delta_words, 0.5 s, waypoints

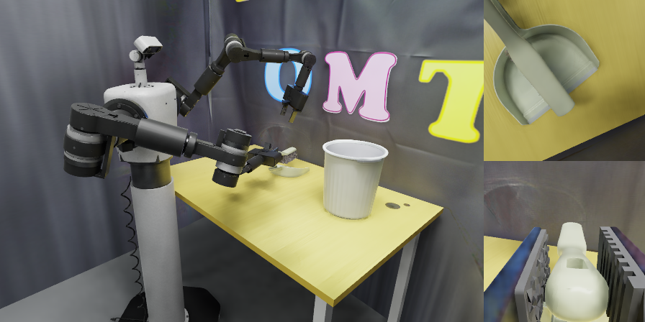R 151 451 1384, 52 -3 85, 85 -1 -52, 22. L 226 314 1510, -30 95 11, -37 -22 90, 79. Camera 627, 0 34 94, 100 0 0

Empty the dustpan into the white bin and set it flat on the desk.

R left 1 down 27 away 8 tipaway 0 close 22 L right 0 open 1
